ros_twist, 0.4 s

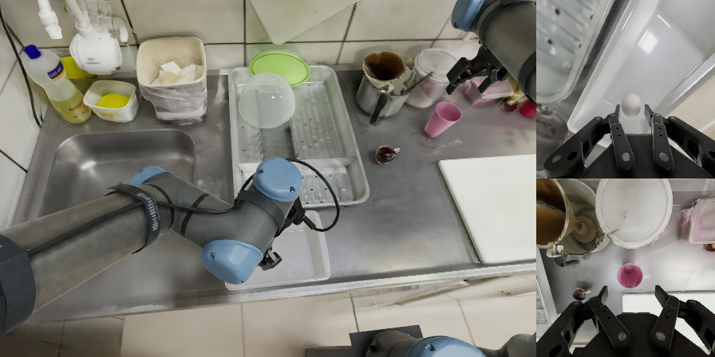R 619 -622 297, 0 0 -100, 0 -100 0, 87. L 265 -17 162, -10 15 -98, -81 -58 0, 49. Camera 72 0 871, 48 -10 -87, -10 -99 6

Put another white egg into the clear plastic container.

right_twist: {linear: {x: 0.000, y: 0.000, z: 0.000}, angular: {x: 0.00, y: 0.00, z: 0.00}}
right_gripper: {position: 0.087}
left_twist: {linear: {x: 0.015, y: 0.062, z: 0.166}, angular: {x: -0.03, y: 0.00, z: -0.11}}
left_gripper: {position: 0.048}
